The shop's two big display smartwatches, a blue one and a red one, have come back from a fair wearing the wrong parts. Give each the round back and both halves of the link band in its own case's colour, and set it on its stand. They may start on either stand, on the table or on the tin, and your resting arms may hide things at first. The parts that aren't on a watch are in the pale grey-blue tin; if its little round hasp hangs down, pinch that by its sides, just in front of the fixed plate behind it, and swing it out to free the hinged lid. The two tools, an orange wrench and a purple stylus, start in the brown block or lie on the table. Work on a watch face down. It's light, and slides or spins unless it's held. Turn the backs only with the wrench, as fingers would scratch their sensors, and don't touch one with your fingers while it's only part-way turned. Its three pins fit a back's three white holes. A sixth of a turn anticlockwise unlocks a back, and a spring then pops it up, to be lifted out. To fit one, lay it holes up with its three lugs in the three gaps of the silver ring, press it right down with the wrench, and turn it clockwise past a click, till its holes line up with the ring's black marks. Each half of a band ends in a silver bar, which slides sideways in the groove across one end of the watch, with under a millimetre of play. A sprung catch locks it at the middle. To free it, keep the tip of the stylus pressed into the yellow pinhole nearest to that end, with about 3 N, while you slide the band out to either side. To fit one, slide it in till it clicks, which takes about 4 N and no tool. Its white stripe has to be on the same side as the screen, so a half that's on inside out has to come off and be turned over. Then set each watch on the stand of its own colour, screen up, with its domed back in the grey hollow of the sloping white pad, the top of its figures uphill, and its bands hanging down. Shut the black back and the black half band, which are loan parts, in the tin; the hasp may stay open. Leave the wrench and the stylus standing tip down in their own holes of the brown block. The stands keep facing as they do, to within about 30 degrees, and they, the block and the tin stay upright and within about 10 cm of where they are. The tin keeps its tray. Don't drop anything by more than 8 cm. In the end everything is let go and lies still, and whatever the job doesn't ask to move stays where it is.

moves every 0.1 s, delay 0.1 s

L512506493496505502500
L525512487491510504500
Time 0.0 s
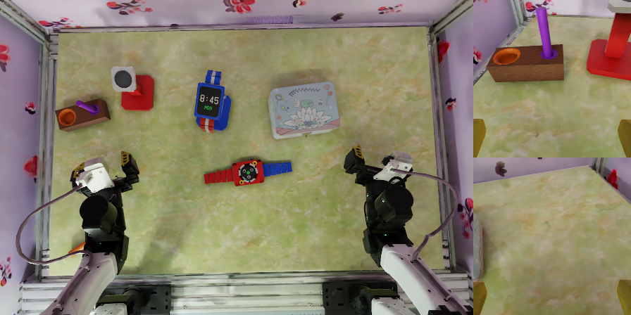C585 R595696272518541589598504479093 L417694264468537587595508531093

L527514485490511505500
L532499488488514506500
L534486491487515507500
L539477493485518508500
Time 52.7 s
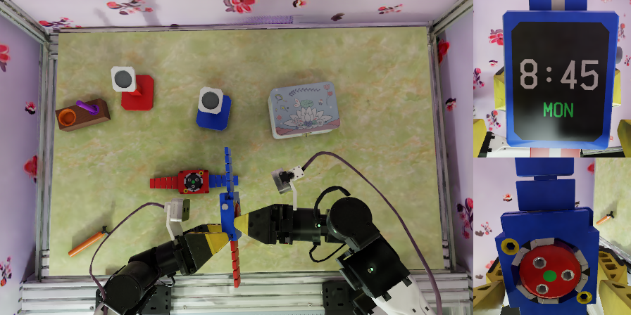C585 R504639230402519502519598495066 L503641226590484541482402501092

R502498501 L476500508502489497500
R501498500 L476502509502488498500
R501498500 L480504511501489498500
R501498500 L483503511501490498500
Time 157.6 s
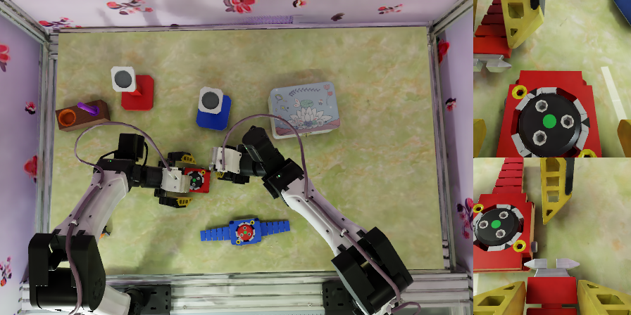C585 R489708261423563507509500600035 L475712249581558494493499400092

R495496501502498503490 L500507501
R496497500501498503490 L500504501
R496498500 L500502501
R498499500 L500502501
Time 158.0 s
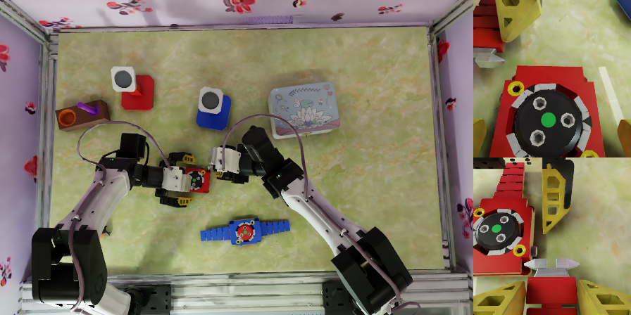C585 R488707262421562507508499600035 L475713249581558493493498400092

L500502501
L500502501
L500502501
L500502501
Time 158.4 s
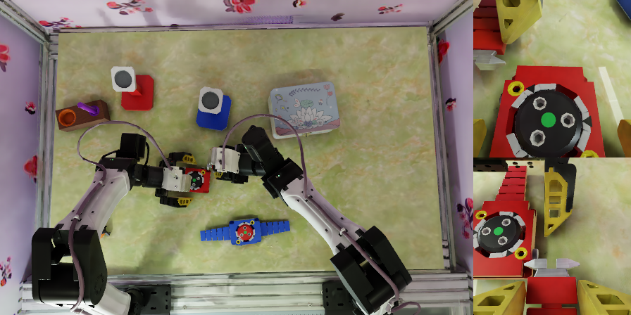C585 R488707261421560506507499600035 L475713249581558493492498400092

L500502501
hold
hold
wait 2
R500502500 L500500500500500500460
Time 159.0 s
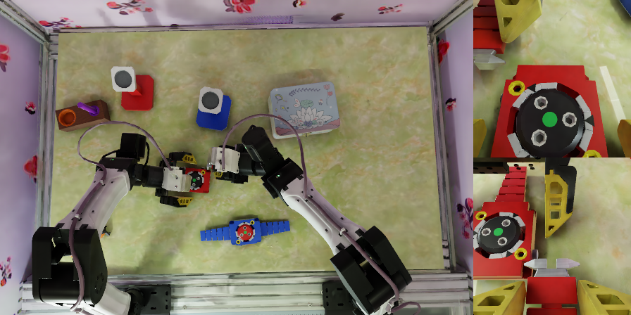C585 R487707261421560506507499600035 L475714249581558493492499400092

R500503500 L500500500499500500460
R499504500 L500500499499500500479
R499505499 L500500499499500500487
R499505499499500499490 L500501499499500500487
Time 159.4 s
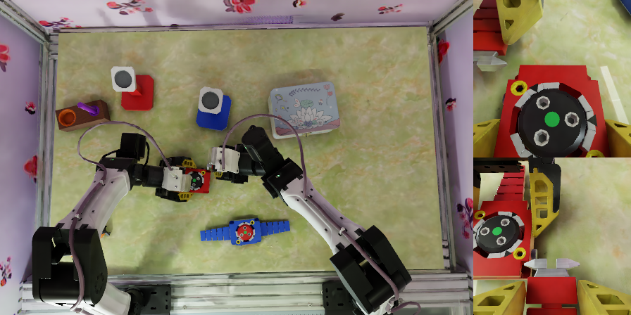C585 R487708261421561506507499600035 L475714249581558493492499400066

R498505499 L500501499499500500487
R499504499 L499503498499500502490
R499503498 L497506498498500503490
R500502498 L497508497498500504490
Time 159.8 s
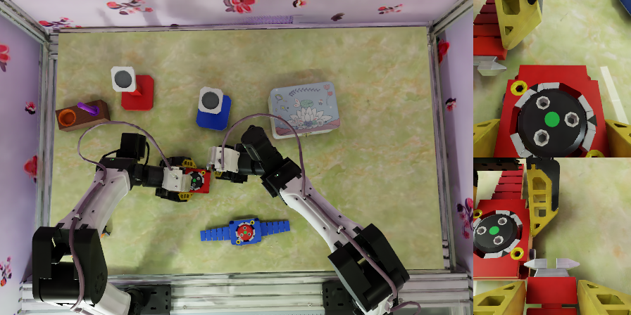C585 R487708262421561506507500600035 L475714249581558493492499400066

R500502498 L497508497498500504490
R500502498 L497508497498500504490
R500502498 L497507497498500504490
R500502498 L497507497498500504490
R500502499 L497507497498500504490
R501502499 L497507497498500504490
R501502500 L497507497498501503490
R501502500 L497507497498500503490
R501502500 L497507497499501503490
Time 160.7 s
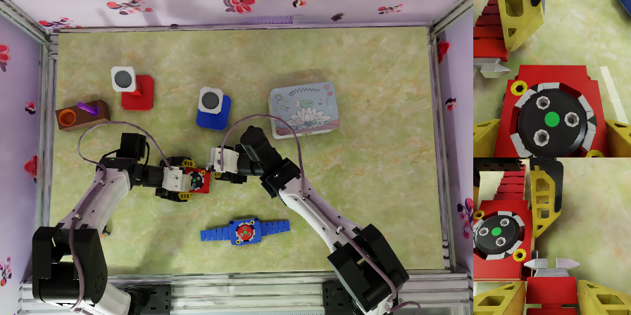C585 R487708261421561506507500600035 L475714249581558493492499400066

R501502500 L497507497499500503490
L497507497499500503490
L497507497498500503490
L497507497499500503490
L497507497499500503490
R500502501500500500490 L497507497499500503490
R502504502500501501490 L497507497499500503490
R503505504 L497507497499500503490
R504505503 L497507497499500503490
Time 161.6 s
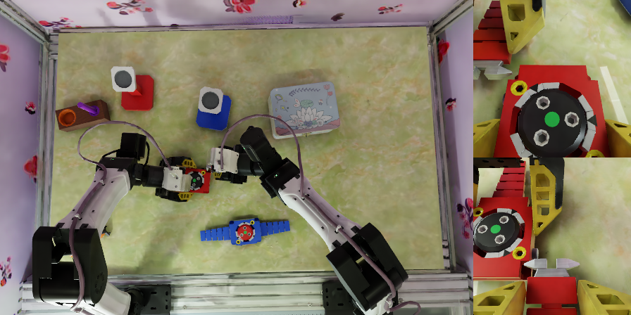C585 R487710261421561505507500600035 L475714249581558493492499400066

R504505503500501502490 L497507497499500503490
R503505502 L497507497499500503490
R502506501 L497507497499500503490
R503506501499501501490 L497507497499500503490
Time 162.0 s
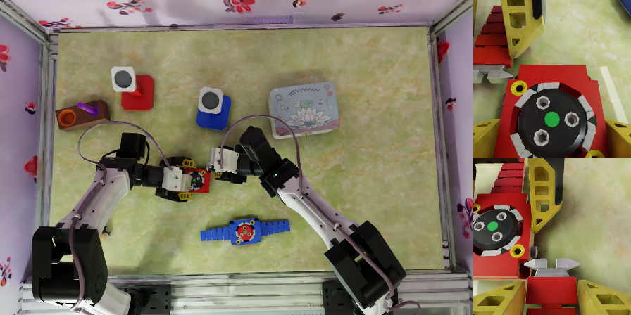C585 R487711261421561505507500600035 L475714249581558493492499400066

R503507501 L497507497499500503490
R501505498 L497506497499500503490
R498504496499500501490 L498506497499500503490
R498501495 L498506497
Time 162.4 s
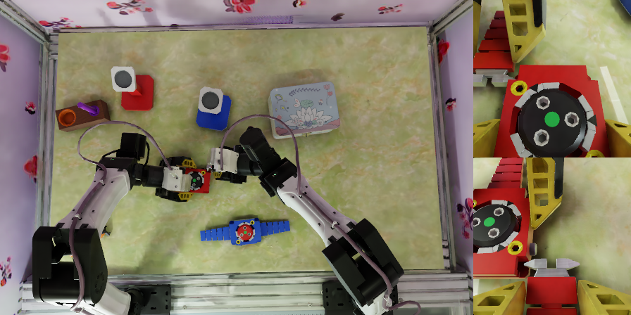C585 R487713261421562505507501600035 L475714249581558493492499400066

R499501495 L498506497499500503490
R499501493 L498506497
R499500492 L497506497
R500500491 L497506498499500503490
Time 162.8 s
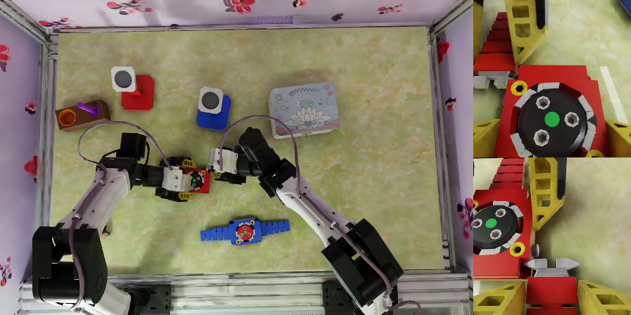C585 R487713260421562505507502600035 L475714249581558493492499400066

R500498490 L498506498
R500498488 L498506497
R500498486 L498506497
R500497485 L498506497
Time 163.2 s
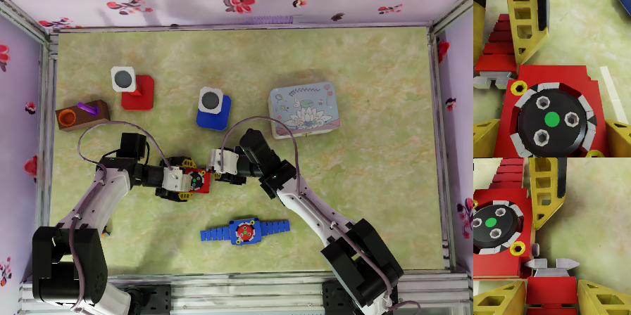C585 R487713260421560506508501600035 L475714249581558493492499400066

R500497483 L497506497
R500497483 L497506498
R500497484 L498506497
R500497484 L498506498
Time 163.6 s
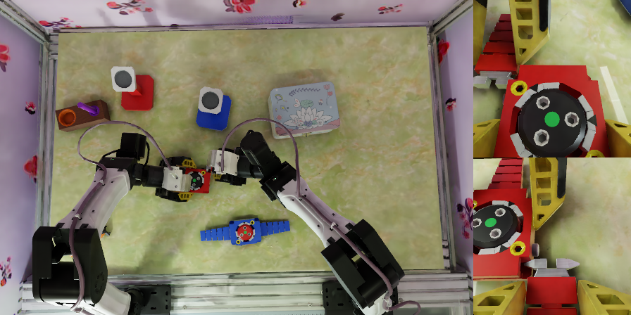C585 R487713260420560507509500600035 L475714249581558493492499400066

R500497484 L497506497
R500498484498498500490 L497506498
R499499487498497500490 L498506498
R500499494 L498506497
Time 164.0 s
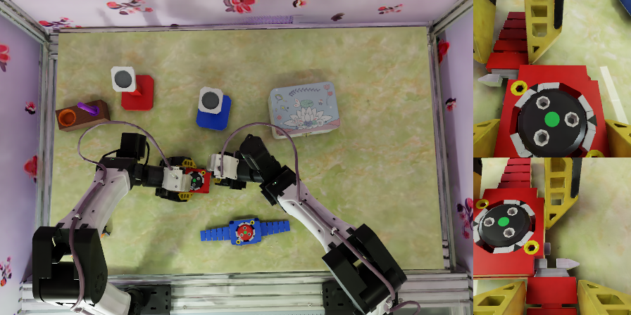C585 R487713257421561507509500600035 L475714249581558493492499400066

R500499498 L498506497
L497506497
L498506498
L498506497
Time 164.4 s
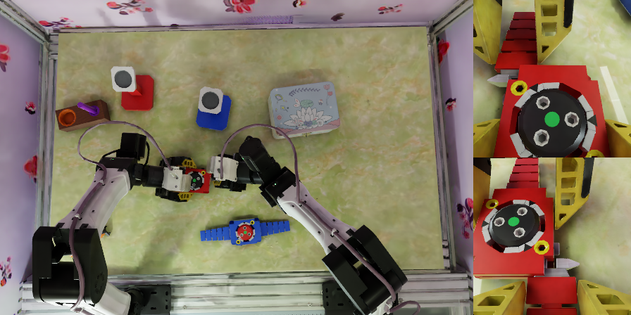C585 R486713256421561505507501600035 L475714249581558493492499400066

R501499502 L497506498
R501499503 L498506498
R501499503 L498506498
R501499503 L498506498
R501499503 L498506498
R501499503 L497506497
R500499503500501500514 L497506498
R500499503501501500511 L498506497
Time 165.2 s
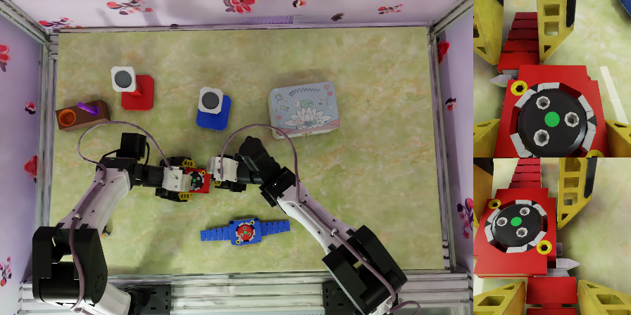C585 R486713255421561504507502600036 L475714249581558493492499400066

R500498503501501500508 L498506497
R498496505 L498506498
R498495506503501502500 L497506498
R498495505503501502500 L498506497
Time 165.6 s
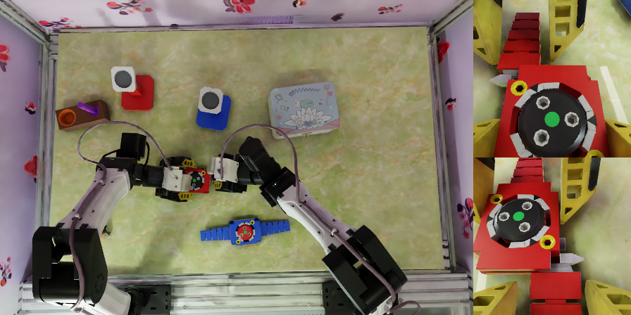C585 R487713255421562503507504600046 L475714249581558493492499400066

R498495505502501502500 L498506498
R498495505502501502500 L497506498
R498496503 L498506498
R498497502 L498506498
R499499498 L498506498
R500502495 L498506498
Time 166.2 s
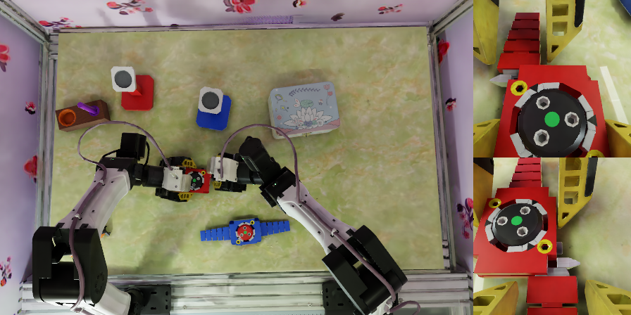C585 R486713255421561504507502600046 L475714249581558493492499400066

R501504492500502500540 L497506498
R501504490499502499540 L498506497
R500502491500503499529 L498506497
R499497494500504500509 L497506498
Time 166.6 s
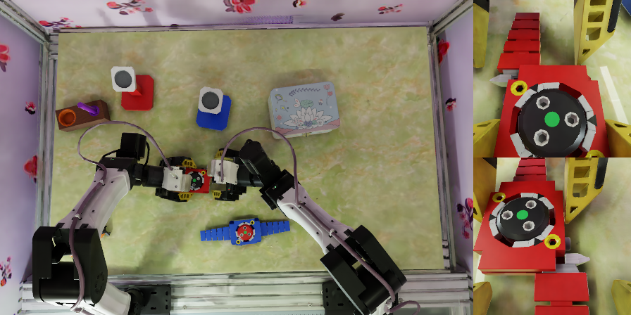C585 R487715253421561504507502600087 L475714249581558493492499400066

R499496495501505500500 L497506497
R499496496501506500500 L498506498
R498497496501505500500 L498506497
R497497497500505501500 L498506497
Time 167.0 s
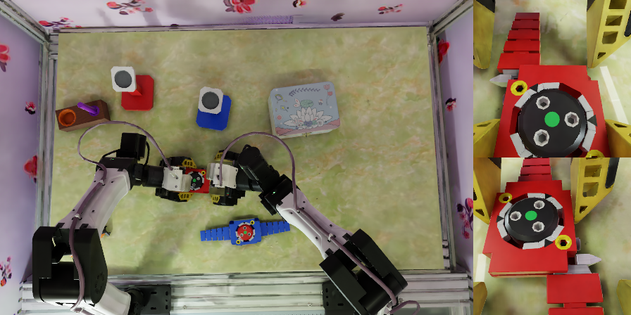C585 R486715251421561506509502600093 L475714249581558493492499400066

R494498498500504501500 L498506498
R491498498500504500500 L497506498
R493499499 L498506498
R492499500 L498506497
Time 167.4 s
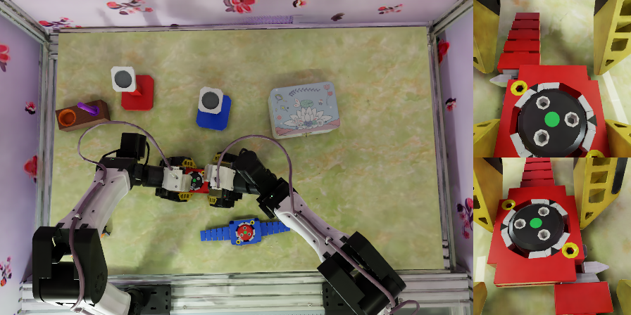C585 R484714250421561508511502599093 L475714249581558493492499400066

R492498503 L498506498
R491498504 L497506498
R491498503501502501495 L497506498
R493499501501502501495 L498506498
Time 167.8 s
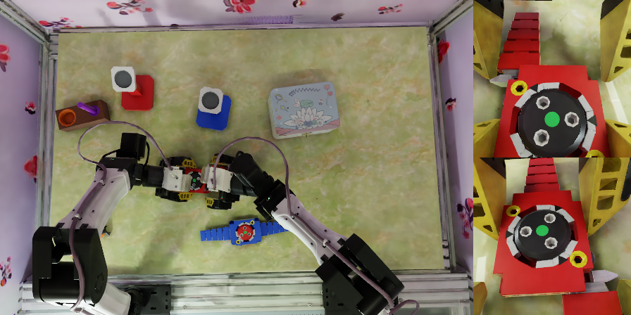C585 R483714250421561508512502599092 L475714249581558493492499400066

R495501499500501500494 L498506498
R495501497500501500494 L498506498
R495501495500500500494 L498506498
R495501493499500501494 L498506497
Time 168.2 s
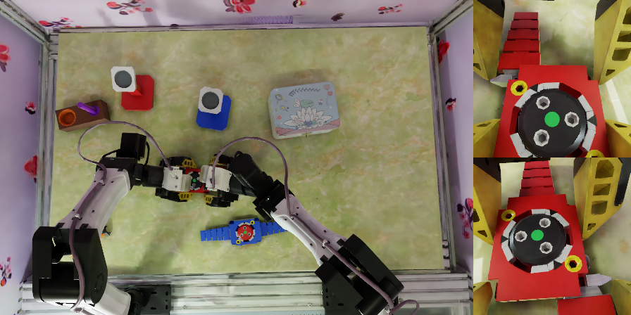C585 R482714250422561511514501599084 L475714249581558493492499400066

R495501494499500501494 L497506497
R497501495499500501494 L497506498
R498502495499500500494 L498506497
R498502496499500500494 L498506498
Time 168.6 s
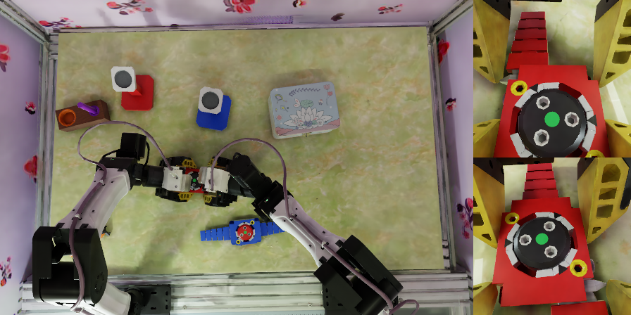C585 R481714250421561510513501599076 L475714249581558493492499400066

R498501497499500500494 L498506498
R498501497500501500494 L498506498
R499501498500501500494 L497506498
R499501500500501500494 L498506497
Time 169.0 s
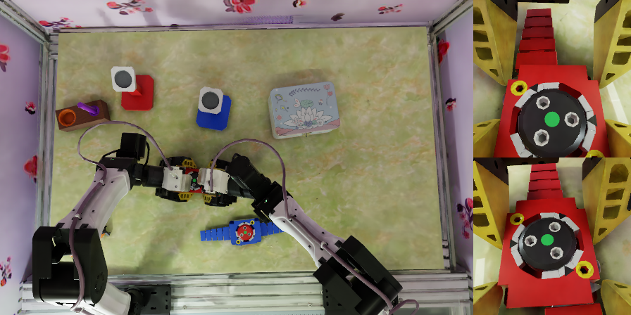C585 R481714249421561509513501599068 L475714249581558493492499400066

R500500500500500500494 L497506498
R500501501500500500495 L497506498
R500501501500500500495 L498506497
R500501500500500500507 L498506498
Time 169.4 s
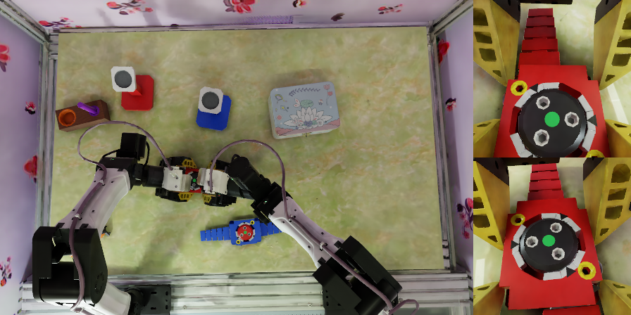C585 R481714249421561510513501599067 L475714249581558493492499400066

R501501501 L498506498
R500500500 L498506498
R500500501 L497506497
L497506498
L498506498
R500500500500500500514 L498506498499500503528
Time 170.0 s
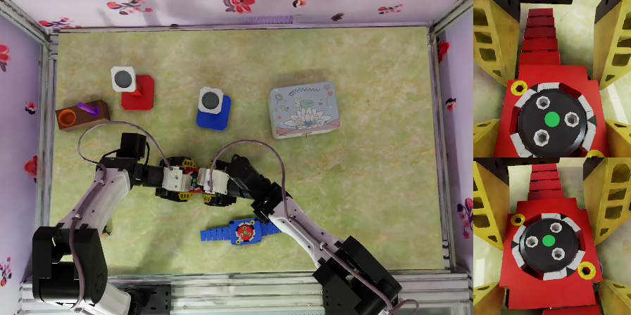C585 R481714249421561510513501599067 L475714249581558493492499400066

R500500500500500500514 L498506498499500503528
R501501500500500500509 L499502498499500501519
R501502500
R501502499
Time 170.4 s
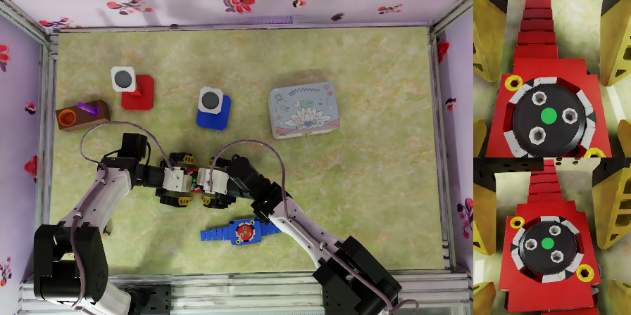C585 R480713249421560510513501599080 L475715249580559492491498400092

R502502499
R506498501500501500500 L492489501503497500500
R510494503500502500500 L485477503506495500500
R513490502 L478467503509492500500
R513483502502502501500 L473457505511490500500
R513479504502503502500 L468452510513487498500
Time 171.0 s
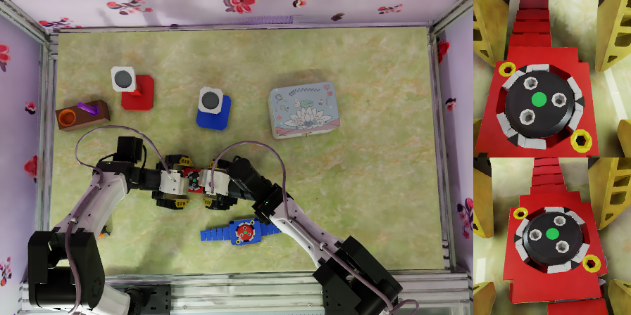C585 R482714248421561510513502599080 L470715247578563495494500400092

R513481505502503501500 L466451513514486496500
R512485505502503500500 L466457511512486495500
R514494501500503495500 L478466509509491495500
R517502497498504490500 L492471506507496495500
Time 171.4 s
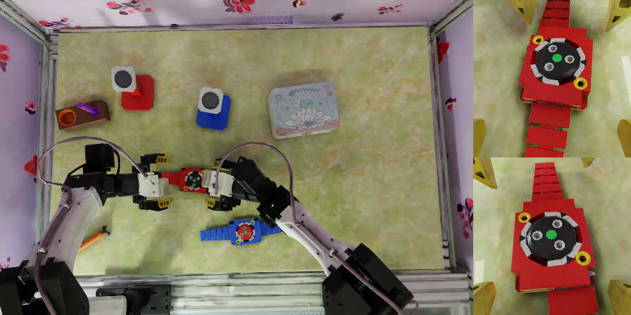C585 R484710248421560512515500599080 L458707249575565512509508401092

R518505496496506483500 L501474504507499495500
R519507495494507478500 L504474504507500495500
R515502497493507475500 L504474504507500494500
R510495498494507474500 L504473504507500494500
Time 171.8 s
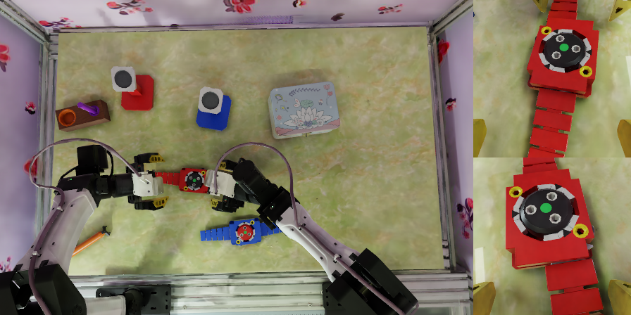C585 R488713247431571513520501598080 L456707250575565514511508401092

R506492500493507473500 L504475503506500494500
R507496499492508473500 L505480502504500494500
R511506496491507476500 L505487500502500495500
R516520493490506477500 L503494500500500496500
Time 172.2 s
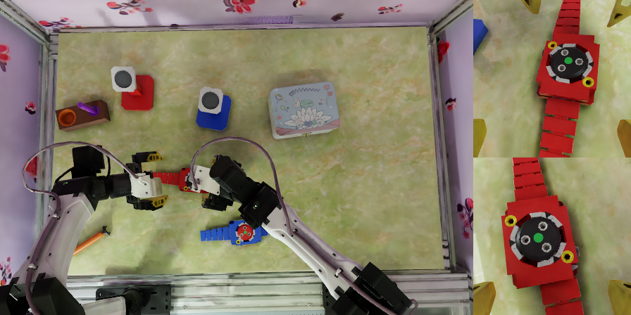C585 R483704250444581517525497597080 L457702251576563517511513402092

R519528491489505477500 L502497500
R515523494490505479500
R509515496491505482500
R507510496492504483500
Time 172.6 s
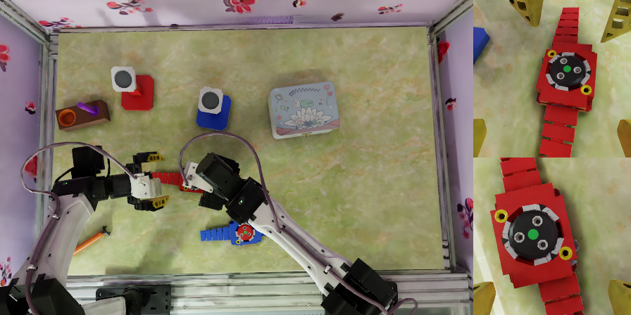C585 R484706250457589515529498596080 L458700251578560517511513401092

R510512494493503485500
R514515492494503487500
R517518491494502489500
R514517493495502491500
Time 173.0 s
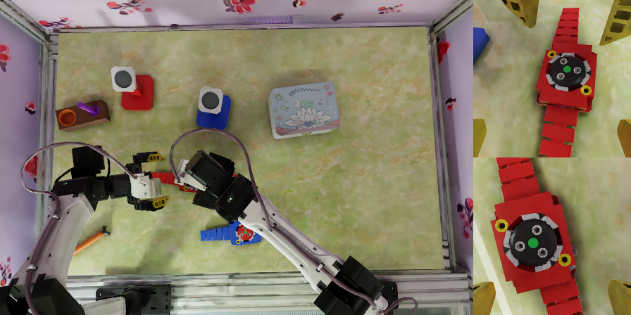C585 R483705251463592514531498595080 L458700251578560517512513401092

R512515494495501492500
R511515494495501492500
R509513495496501493500
R506507497498500496500
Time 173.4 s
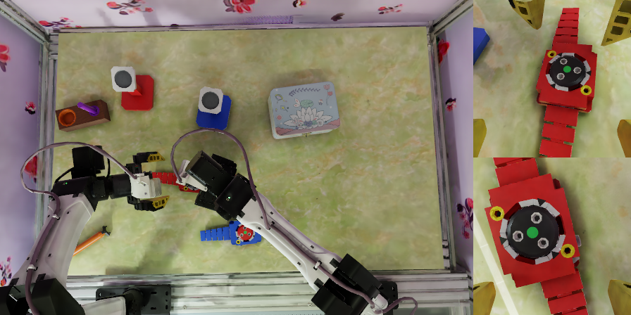C585 R485708249468594511532499595080 L458700251578560517512513401092

R503501498
R500498500
R499498500
R499497501
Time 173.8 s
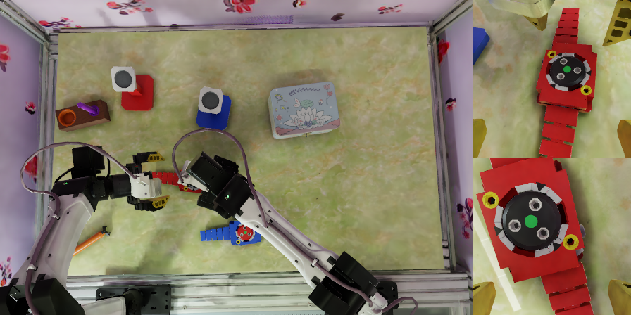C585 R486709249471595510532500595080 L458700251578560517512513401092

R499498501
R499497501
R499498501
R499498501
R499498501
R499498501
R499498501
R499501501500500500500
R499504501
R499504501
R500508500499500499500
R500511500
R500511500
R500514500498500498500
R500516500498501498500
R500515500
R501512500
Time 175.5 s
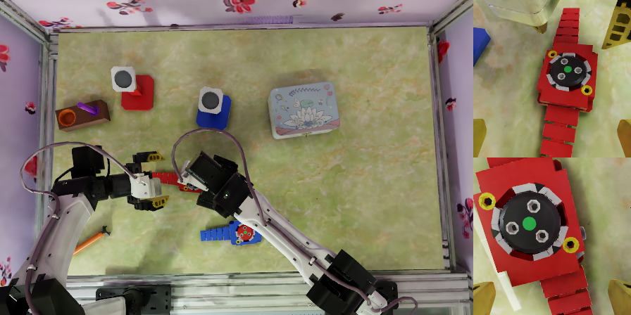C585 R486711249471595509532500595080 L458700251578560517512513402092

R500510500
R500509500499500499495
R500509500499500499495
R500509500499500499494
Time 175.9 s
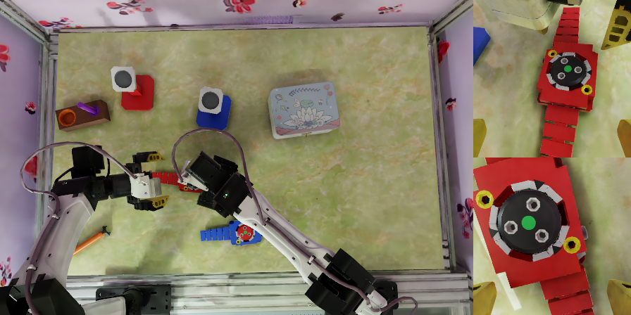C585 R486711249472595509532500595077 L458700251578560517512513402092

R500507500499501499494
R500504501500501500494
R499500501500500500494
R499499501501500500494
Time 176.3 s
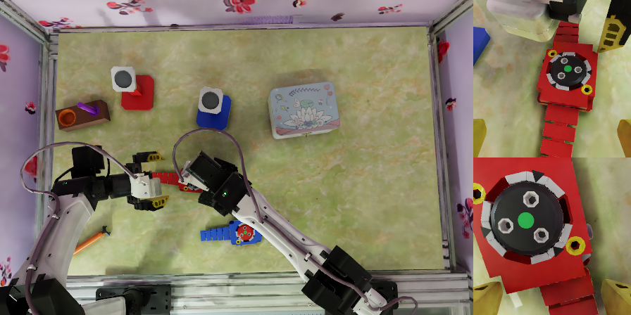C585 R486714249473596508532501595069 L458700251578560517512513402092

R499499501501500500494
R500500500500500500494
R500500500500500500494
R500500500500500500494
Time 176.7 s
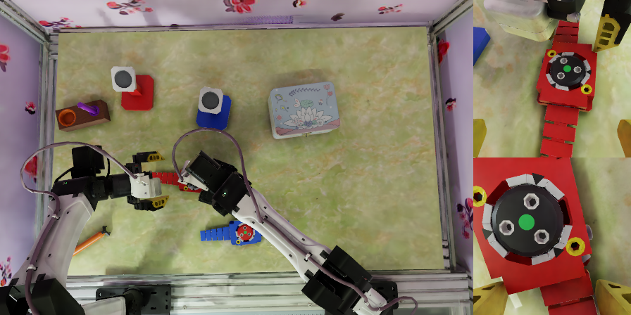C585 R486713249473596508532501595060 L458700251578560517512513402092

R500500500500500500494
R500500500500500500494
R500500500500500500494
R500500500500500500494
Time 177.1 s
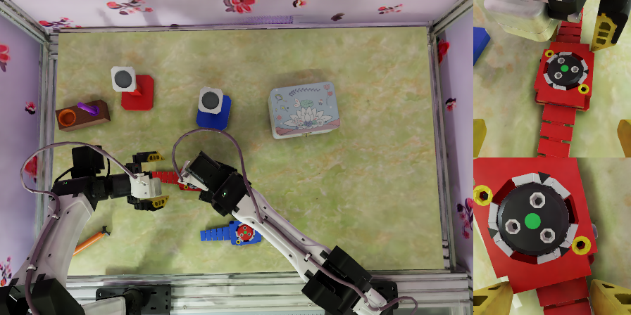C585 R486713249473596508532501595053 L458700251578560517512513402092

R500500500500500500494
R500500500500500500494
R500500500500500500494
R500500500500500500495
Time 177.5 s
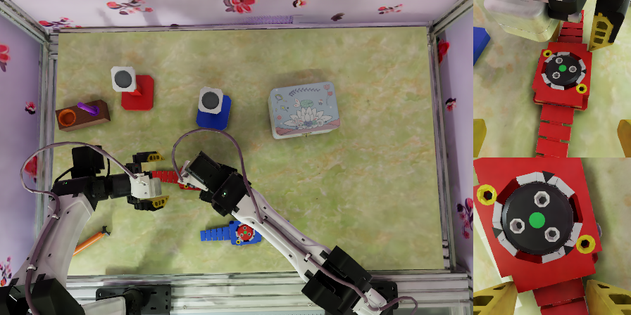C585 R486713249473596508532501595048 L458700251578560517512513402092

R500500500500500500495
R500500500500500500507
hold
hold
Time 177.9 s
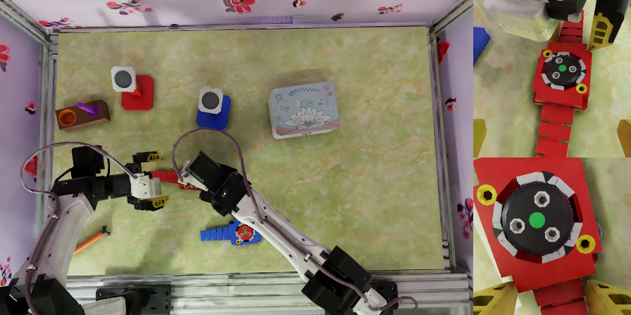C585 R486713249473596508532501595047 L458700251578560517512513402092

hold
R500500500500500500517
R500500500500500500517
R500500500500500500511
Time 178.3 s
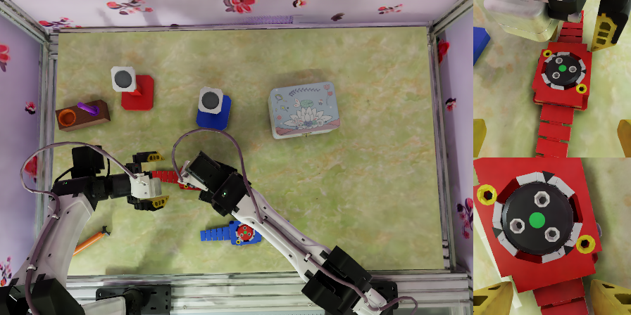C585 R486713249473596508532501595058 L458700251578560517512513402092

hold
hold
hold
R500490500501500502500 L493501497496493501460
R500479500503500504500 L487501495491487501460
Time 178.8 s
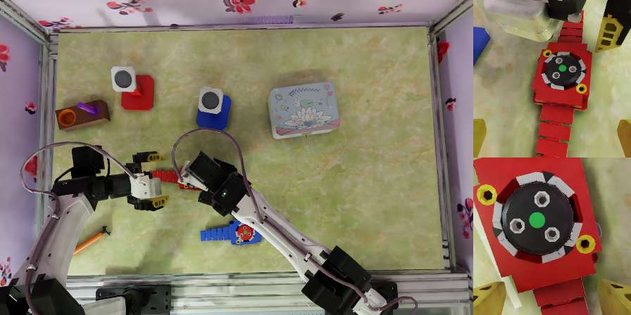C585 R486713249473596508532501595064 L458700251578560517512513402083

R500467501504500506500 L484501490487482502472
R500455501506500507500 L484500485485479502492
R504445506508503510500 L485498483484478502500
R508439511510505511500 L485499484484478502500
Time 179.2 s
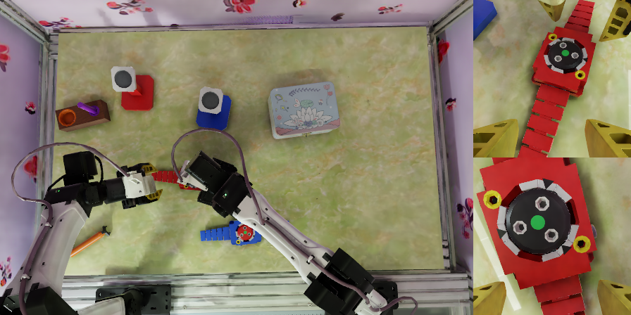C585 R486710249470595510532500595064 L453701249574564522528501404046

R519447517512511513500 L484500484484477502500
R527457523514515513500 L485501483483477502500
R540469523514519514500 L485501483483477502500
R542473522516521515500 L485501483484478502500
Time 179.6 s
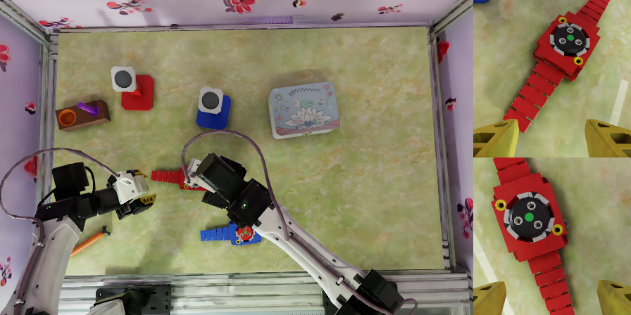C585 R491699251463591521539495592064 L448700245567569527548487413046

R529474517514516513500 L490503485487483501500
R525471518516516515500 L490503483486483501500
R527470519518517517500 L490503482485482500500
R526474515515515514500 L492502483488485500500
